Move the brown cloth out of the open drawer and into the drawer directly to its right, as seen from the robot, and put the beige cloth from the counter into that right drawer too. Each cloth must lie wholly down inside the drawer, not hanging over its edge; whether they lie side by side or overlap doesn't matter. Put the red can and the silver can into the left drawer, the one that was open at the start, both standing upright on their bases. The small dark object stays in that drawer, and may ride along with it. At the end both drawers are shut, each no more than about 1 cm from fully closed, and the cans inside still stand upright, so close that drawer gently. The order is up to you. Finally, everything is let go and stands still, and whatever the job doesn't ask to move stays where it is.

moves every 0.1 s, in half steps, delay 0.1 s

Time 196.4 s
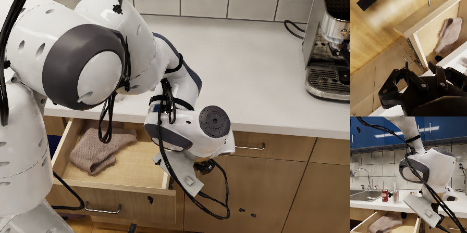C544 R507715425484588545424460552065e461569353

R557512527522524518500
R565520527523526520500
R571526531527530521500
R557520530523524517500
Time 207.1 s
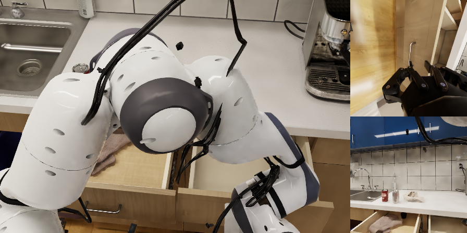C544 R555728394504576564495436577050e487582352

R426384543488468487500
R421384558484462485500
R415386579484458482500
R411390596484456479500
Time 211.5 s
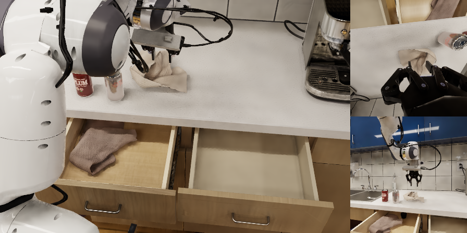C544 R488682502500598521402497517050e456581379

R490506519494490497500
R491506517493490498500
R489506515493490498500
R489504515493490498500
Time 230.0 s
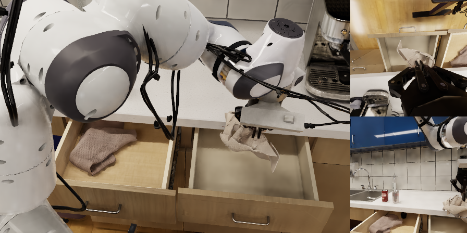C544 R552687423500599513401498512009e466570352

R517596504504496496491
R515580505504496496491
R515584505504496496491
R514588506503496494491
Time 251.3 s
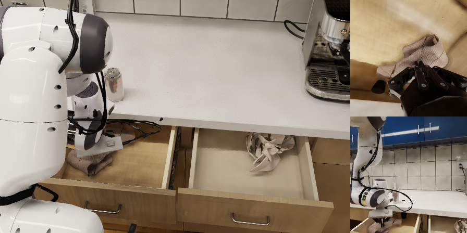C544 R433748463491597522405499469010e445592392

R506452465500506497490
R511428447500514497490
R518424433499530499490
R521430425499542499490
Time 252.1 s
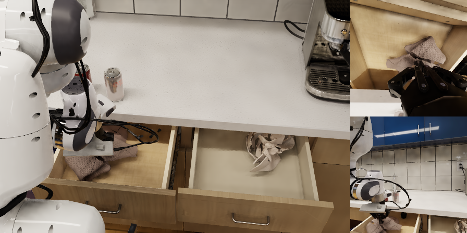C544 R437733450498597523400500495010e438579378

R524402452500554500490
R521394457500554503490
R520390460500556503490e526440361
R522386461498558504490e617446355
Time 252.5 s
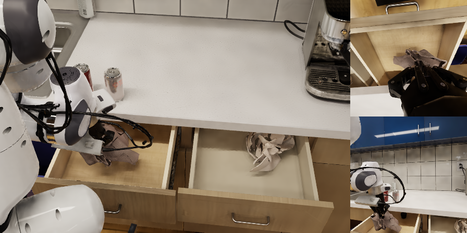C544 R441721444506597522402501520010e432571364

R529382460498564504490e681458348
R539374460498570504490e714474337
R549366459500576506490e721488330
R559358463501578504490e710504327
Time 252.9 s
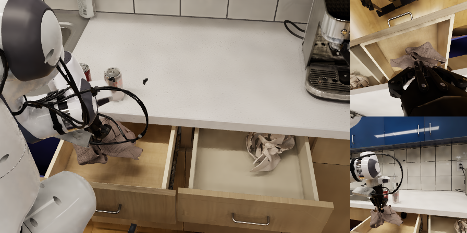C544 R443710440510598518408502539010e440565349

R565350476506578503490e680516335
R563352489508570503490
R545378497507554505490
R531406499506540503490
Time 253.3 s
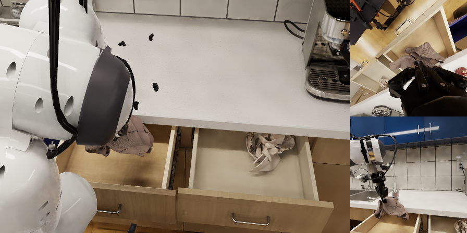C544 R451692435515598513428502569010e463566329

R517444504503524500490
R507470507501514499490
R504486510500506497490
R504492513
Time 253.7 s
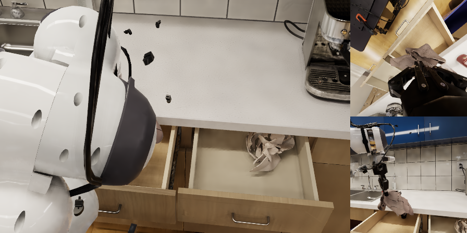C544 R454684433515598513438499579010e469568320

R504494513
R505494514
R505496512
R504498510
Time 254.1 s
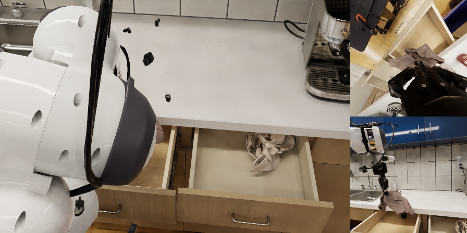C544 R454683434515598513438499579010e469568320

R501500507
R498502504
R497502503
R496502501
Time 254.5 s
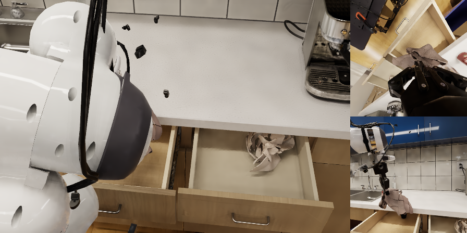C544 R455683435517598513439501579010e468568321

R494500500
R494500500
hold
hold
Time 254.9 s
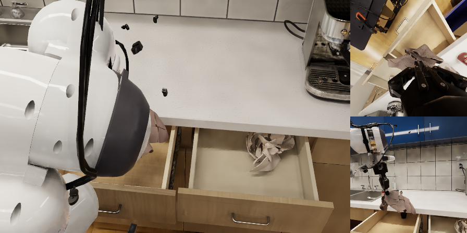C544 R454683435517598512439501579009e467568322

hold
hold
hold
hold
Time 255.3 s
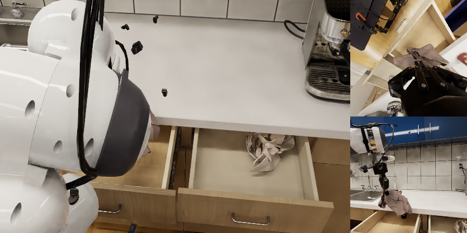C544 R454683435517598512439501579009e467568322

hold
hold
hold
hold
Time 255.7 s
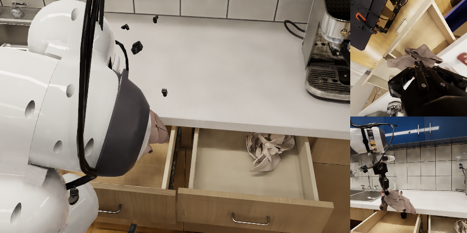C544 R454683435517598512439501579009e467568322

hold
hold
hold
hold
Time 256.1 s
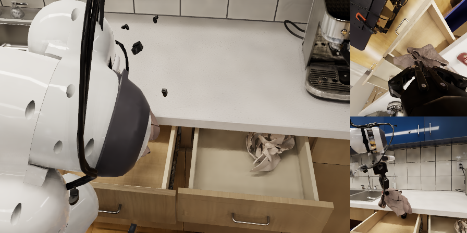C544 R454683435517598513439500579009e468568322

hold
hold
hold
hold
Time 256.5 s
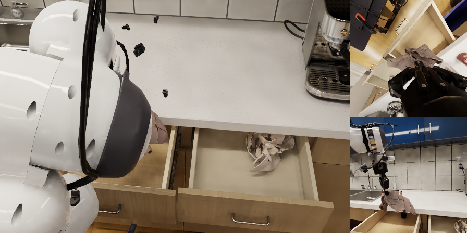C544 R454683435517598513439500579009e468568322

hold
hold
hold
hold
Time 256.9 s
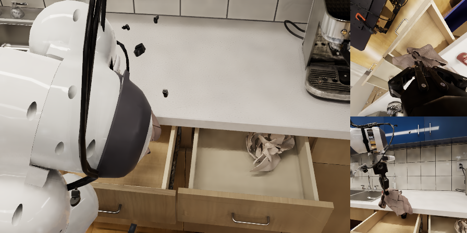C544 R454683435516598513439500579009e468568322

hold
hold
hold
hold
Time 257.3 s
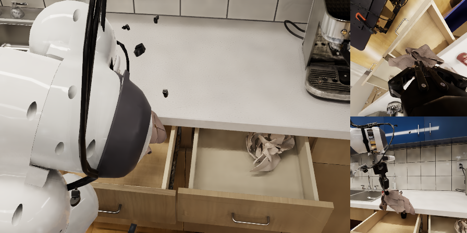C544 R454683435516598513438500579009e468568322

hold
hold
hold
hold
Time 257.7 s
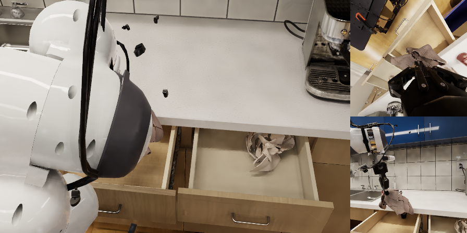C544 R454683435516598513438500579009e468568322

hold
hold
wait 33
R531500499500502500491
R561502496499504501491
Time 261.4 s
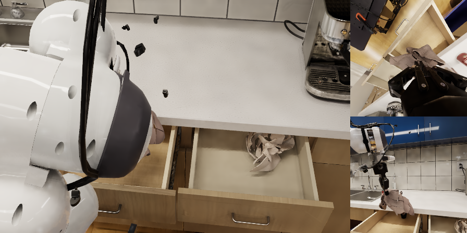C544 R454683435516598512439500579009e468568322

R562502498
R578500500
R585496504501502501491
R595494506
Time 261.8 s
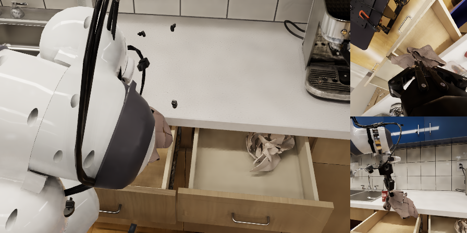C544 R463684433515598510441501581009e469568320

R579494507
R582494507501502499491e494498500
R585494507e491496505
R596496508500502497491
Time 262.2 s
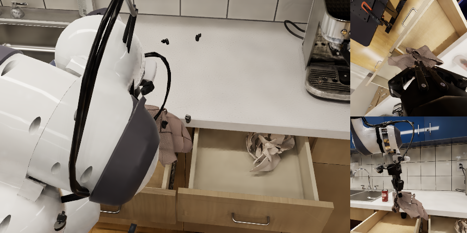C544 R475685432514599510442499582009e471569318

R580498508
R583498509499502499491
R589500509499504499491
R600500509
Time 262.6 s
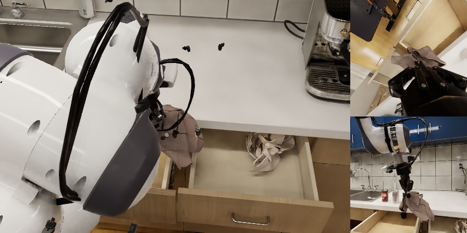C544 R487685431513599510443499582009e471570317

R582498510
R583498511497504497491
R584498513496504498491e481486547
R594498515
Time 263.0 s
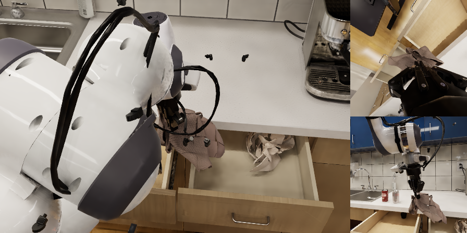C544 R499686430512599510445498584009e472570318

R580496517
R584494516496504496491
R587494516497504497491
R597494515
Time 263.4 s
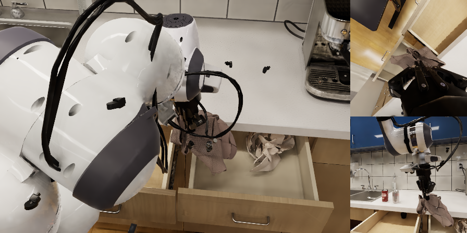C544 R511687429510599509447498585009e472569322

R581490516
R584490516499504496491e494496554
R587492516497504497491e503500551
R600492515496504496491
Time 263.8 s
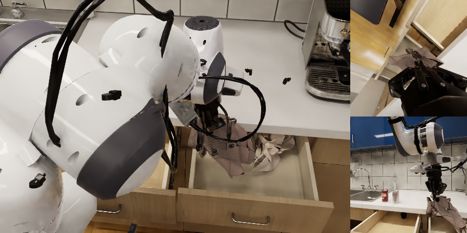C544 R523688428509599508449498586009e474570326

R583488517497502494491
R578500518499502496491
R576514518497502497491
R581530518499502499491
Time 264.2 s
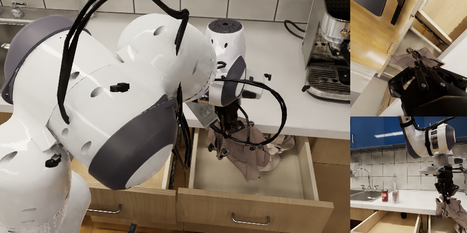C544 R535690428510599507451499587009e478572330

R564524520
R544542522
R530556524
R524572527
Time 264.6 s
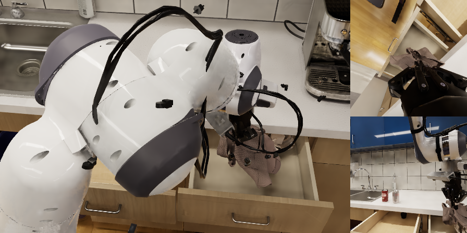C544 R543699426509599505450500587009e486577332

R520554531
R515558535503504497491
R515562535503504494491
R515570535503504494491
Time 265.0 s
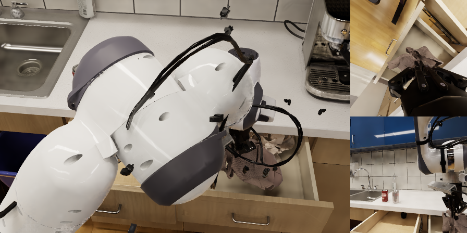C544 R542711427507600504450500587009e494583334

R514552533503504494491e541542519
R510554534503504494491
R509558537505504493491
R509558537505504493491
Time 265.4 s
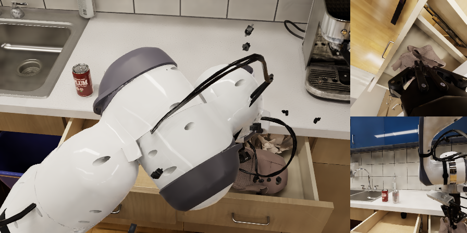C544 R541721427507600504450500587009e499589336

R512568537505504493491
R518572538505504493491
R524556535505504493491
R532550533505506493491
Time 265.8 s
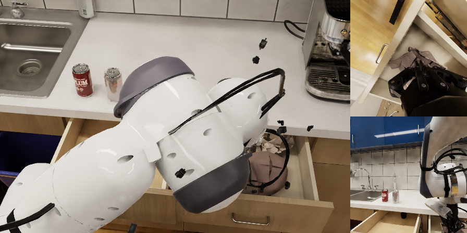C544 R539733428507600504450500586009e504595340

R541542530505506493491
R545536529505504490491e526546517
R542526529505504490491
R538520530505504493491
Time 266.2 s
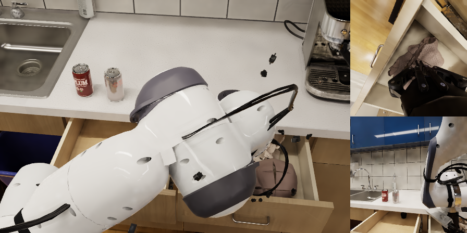C544 R540742429507600504450500587009e508601342

R537514529505504493491
R537510529505504493491
R535508527503504492491
R535506527503504492491
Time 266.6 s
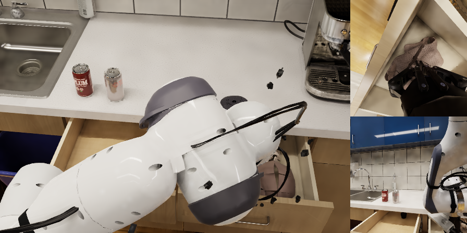C544 R541746429506600504450499587009e511605342

R535506527503504492491
R534506526503504492491
R531500526503504492491
R529498523503504492491
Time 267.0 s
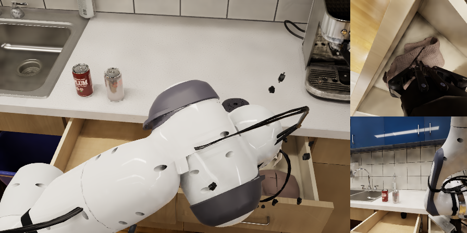C544 R543748429507600504450500587009e511607343

R527496524503504492491
R526494523503504492491
R526494523503504492491
R526494523505504493491
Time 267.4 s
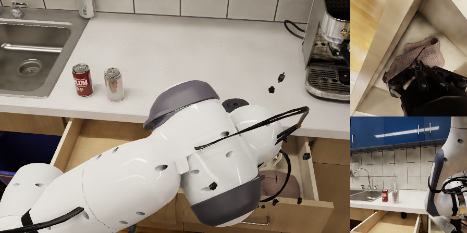C544 R543748430508600504450500587009e512608343

R523494520503504494491
R515496514
R508496509
R504496504
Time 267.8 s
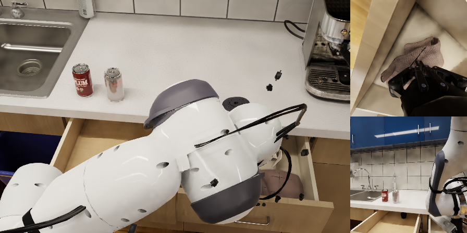C544 R546748432510599505452500588009e512609344

hold
hold
hold
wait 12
R500498497500498500540
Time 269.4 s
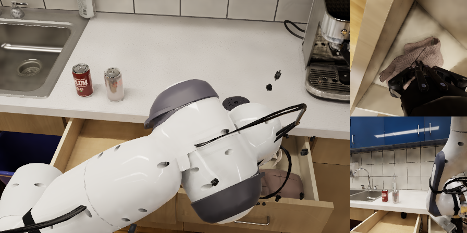C544 R546748433510599506452500588009e512609345

R499498499500498500540
R499498499500498500540
R497498500500498500531
R494498500500498500522
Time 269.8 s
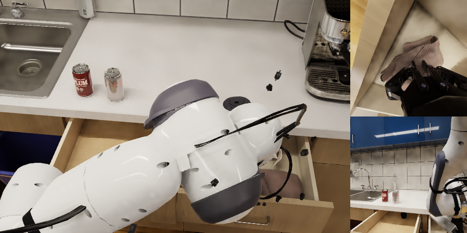C544 R547748432510599506452500588031e512609344

R494500500500498500514
R494500500500498500505
R494500500
R494500500
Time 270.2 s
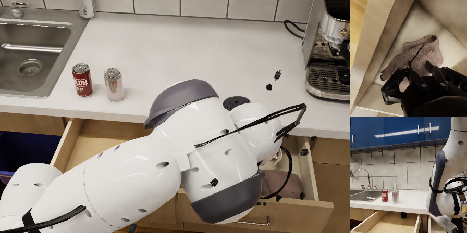C544 R547748432510599506452500588049e512609344

R496500498
hold
hold
hold
